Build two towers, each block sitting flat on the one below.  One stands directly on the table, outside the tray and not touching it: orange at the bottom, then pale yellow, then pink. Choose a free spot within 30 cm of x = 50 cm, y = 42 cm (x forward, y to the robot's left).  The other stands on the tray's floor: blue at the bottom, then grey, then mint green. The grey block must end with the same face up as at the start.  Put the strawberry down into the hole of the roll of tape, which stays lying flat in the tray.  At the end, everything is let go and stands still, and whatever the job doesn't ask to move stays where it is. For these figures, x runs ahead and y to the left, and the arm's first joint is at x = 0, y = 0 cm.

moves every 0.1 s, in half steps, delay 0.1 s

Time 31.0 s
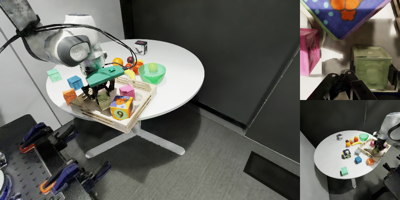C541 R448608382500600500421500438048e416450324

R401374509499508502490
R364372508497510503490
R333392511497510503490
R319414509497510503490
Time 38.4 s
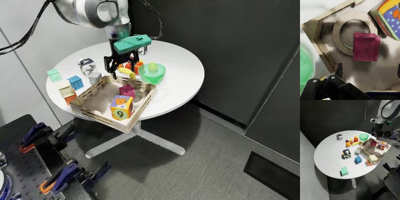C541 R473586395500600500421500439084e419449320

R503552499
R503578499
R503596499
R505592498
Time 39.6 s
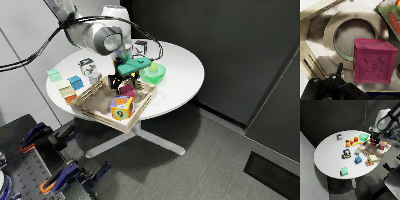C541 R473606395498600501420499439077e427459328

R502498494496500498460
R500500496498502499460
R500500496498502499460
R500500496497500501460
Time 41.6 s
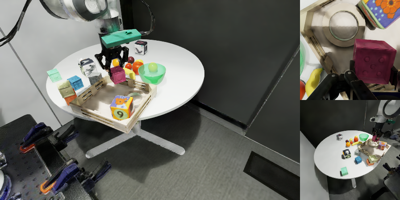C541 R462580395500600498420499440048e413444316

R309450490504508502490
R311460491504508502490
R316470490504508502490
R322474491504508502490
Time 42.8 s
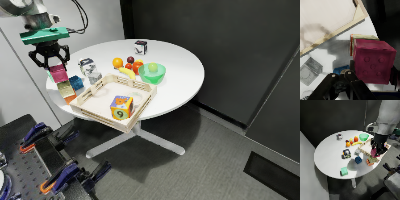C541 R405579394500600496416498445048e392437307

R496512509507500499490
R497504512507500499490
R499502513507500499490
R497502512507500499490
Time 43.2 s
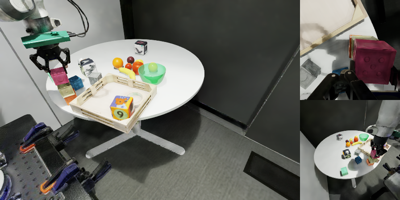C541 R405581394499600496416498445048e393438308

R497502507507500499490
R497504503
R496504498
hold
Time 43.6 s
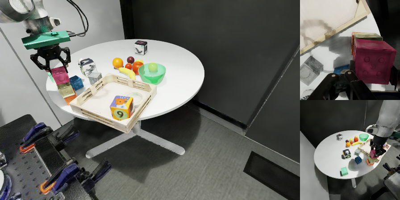C541 R405581395500600500416500445048e393438308

hold
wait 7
R503504503
R501510507
R501516507
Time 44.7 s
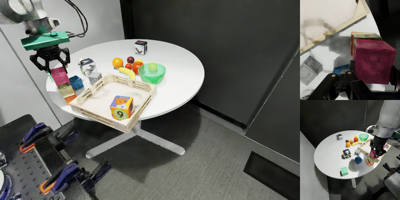C541 R404581395500600500416500445048e393438309

R500520506
R500520504
R501518503
R501514503
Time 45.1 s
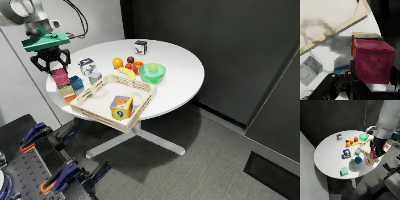C541 R404583395500600500416500445048e394438310

R502510501
R504508502499500502536
R504508502499500502536
R503508503499500502536
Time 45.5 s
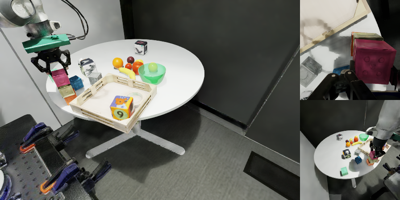C541 R404583395500600500416500445052e394439310

R501508503499500502529
R500482500499500502521
R502456496499500502512
R512424512502510501500
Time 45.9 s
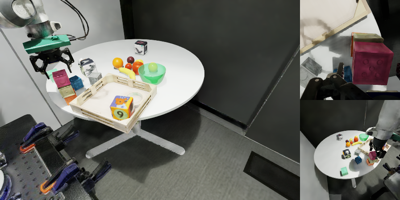C541 R404584395500600500416500446083e394439310

R521396522502520501500
R548406561504540502500
R573428595505558504500
R593468625507576505478
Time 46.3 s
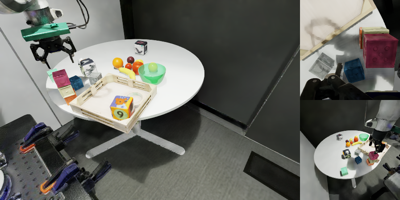C541 R409573401502600504410503456084e393438307

R609506645507588505478
R611534650507596503480
R609548654507600503490
R603548653509602499500
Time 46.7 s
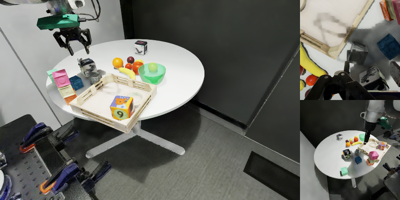C541 R426570419504599510400505499063e400442316

R600544656508604497500
R597538657508604492500
R600536656506604490500
R604542656503602488500
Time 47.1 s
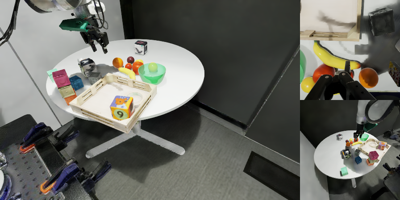C541 R442576439511599513413504550062e408453332

R610548658502600486500
R604568652499590487500
R595582641497580486500
R563566613498554488500
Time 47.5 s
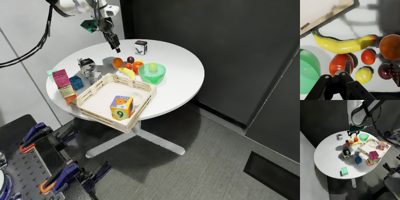C541 R457584456521598505448507585062e410471348

R543558605502542490500
R525546591504534491500
R505546556502524496500
R491552533500514500500
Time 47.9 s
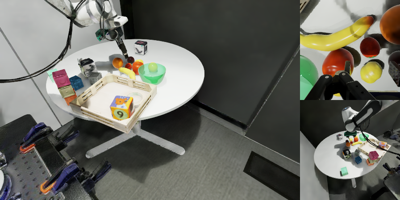C541 R467596467527596500469509595062e413493359

R483534521499508502500
R481512514
R479492513
R478484512
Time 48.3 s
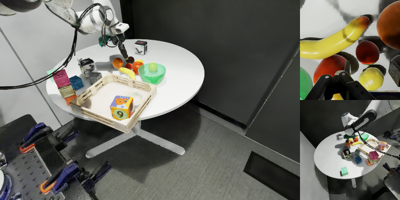C541 R468604469528596500473508596062e413502361

R478482510
R478486506
R481490505
R486496503
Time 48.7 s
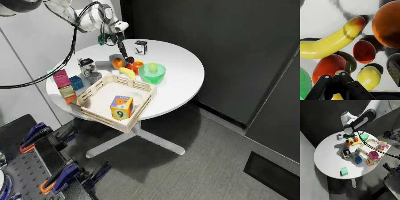C541 R466602470527596499474508596062e412503361

R496500500
R503502499
R505502498
R505502498
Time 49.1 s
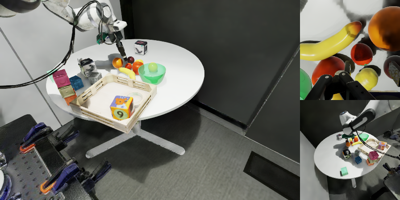C541 R464602470527596498474509596062e411503362

hold
hold
hold
hold
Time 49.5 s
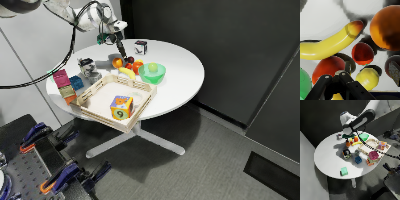C541 R465602470527596498474509596062e411504362

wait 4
R500510500
R504518500
R507532499
R512542498
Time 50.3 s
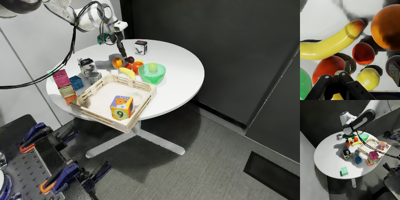C541 R465603470527596498474509596062e412504362

R514548504
R514550508
R512546512
R512542514
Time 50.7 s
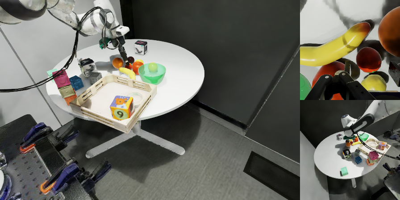C541 R467609468527596496474511596062e413508362

R510534513
R509528515
R507518514
R505510515
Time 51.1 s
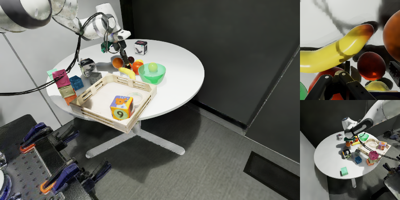C541 R468613468527596496474511596062e414512362

R503506514504498500460
R501504513504498500460
R500504511504498500460
R501504509503498499460
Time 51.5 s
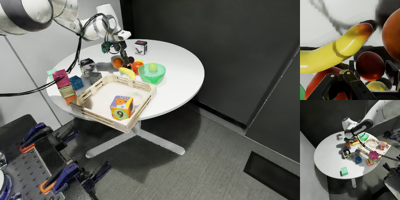C541 R468614469527596497474510596047e414514362

R501506507503498499460
R502506505503500499460
R501506503503500499460
R502506501
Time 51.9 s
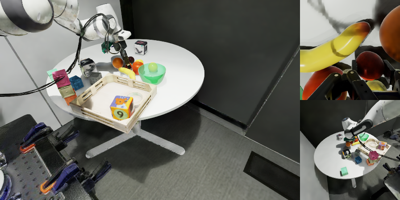C541 R468614470527596498474509596042e414514362

R501506498
R499506497
R500506496
R500506496
R500506496
R500506496
R500506496
R500506496
R500506496
R500506496
R500506496
R500506496
R500506496
R500506496
R500506496
R500506496
R492486492
R485466489
R479432489
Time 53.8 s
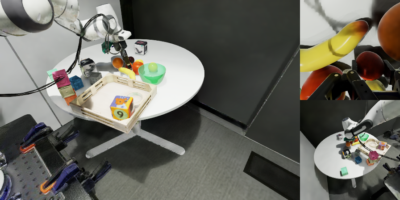C541 R469614470527596499473508596042e414514362

R475398487
R483372463497496503490
R493358439496492505490
R509378385494482508490
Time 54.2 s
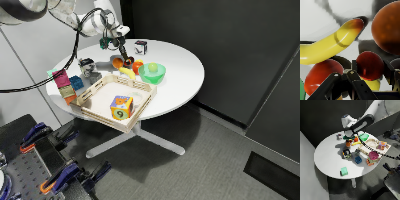C541 R467606471527596501472507596042e413505361

R519400341493476512490
R525432309493470517490
R520458285490466520490
R511478271489462521490
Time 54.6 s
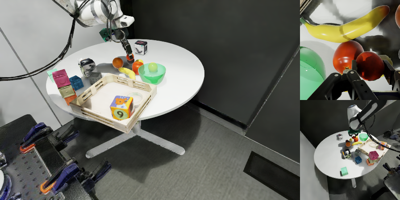C541 R474594458523597504462505592042e416483353

R504480276491460522490
R502472286491460522490
R504464294493460521490
R508466304494462519490
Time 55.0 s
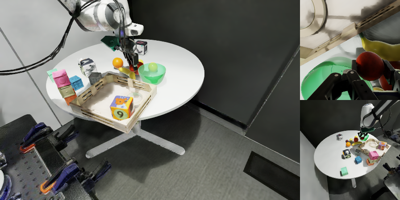C541 R480596429512599503445504583042e423468340

R510474314495464517490
R509496337495470513490
R506514360495474511490
R497534403498480510490
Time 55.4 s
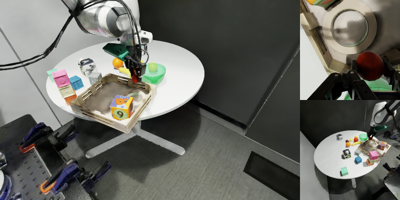C541 R485596403503600500432502573042e428459329

R489546439499486508490
R483540467500490504490
R483536484501494503490
R486518492
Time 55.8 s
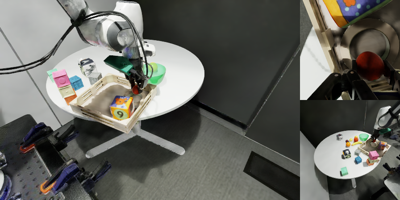C541 R485604393500600500427500568042e431460326

R494502493
R498490495
R500484494
R500484494
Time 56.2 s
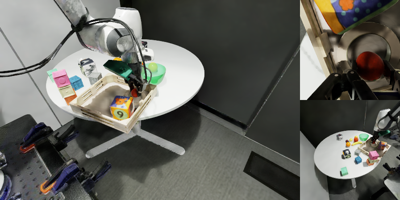C541 R484608393500600500426500568042e432461327

R500484494
R500484494
R500484494
R499488493
R495492491
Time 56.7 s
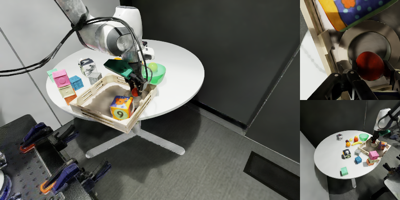C541 R485606393500600501426500567042e432461327

R494496493
R493500495
R497500497
R498502499
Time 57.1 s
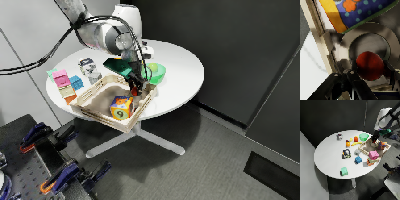C541 R484606393500600501426500567042e431460326

hold
hold
hold
hold
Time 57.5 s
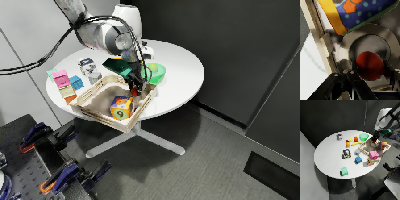C541 R484606392500600500426500567042e431460326

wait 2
R498506504
R496514505
R494522504
R492532503
R494536504
R496538505
R500532506
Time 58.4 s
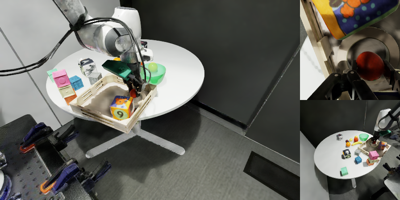C541 R482608392498600499426499567042e431461327

R503526508
R505520509
R505516509
R507516509504502495528
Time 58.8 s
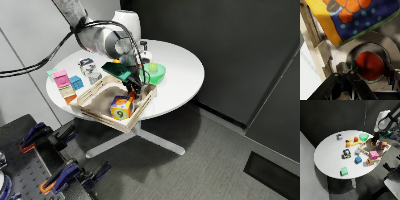C541 R481610391497600498426499567042e432461327

R507518509504502495528
R507518509504502495528
R507518509504502495522
R504494506504502495513
